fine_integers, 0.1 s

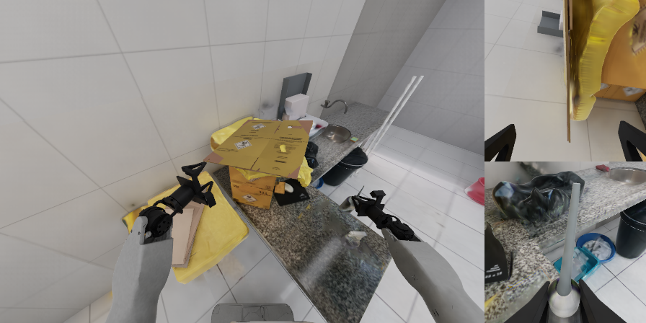R 551 -517 185, 94 2 -35, 3 -100 0, 24. L 503 190 428, 86 -50 -8, -17 -13 -98, 89. Base. Camera 155 60 830, 72 0 -70, 0 -100 0
55077,-51694,18519,-25724,-363,-17842,2438,50295,19037,42801,-11474,16047,-16512,8863,0,0,0

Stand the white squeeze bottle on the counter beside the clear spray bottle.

53131,-52752,18626,-25845,-18,-17962,0,50294,19040,42787,-11490,16031,-16542,8998,-1,0,-7
